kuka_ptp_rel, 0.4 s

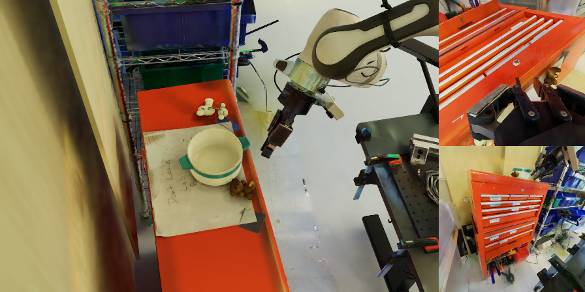R joints 3 18 -13 -115 69 142 -42, 692 -23 346, 51 45 -73, 17 78 60, 31. Camera 877 632 1296, -7 -58 -81, -99 11 0

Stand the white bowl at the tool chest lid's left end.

PTP_REL {A1 6.34, A2 -0.27, A3 -2.21, A4 8.53, A5 -28.29, A6 -3.88, A7 19.55}
GRIP(30.7)
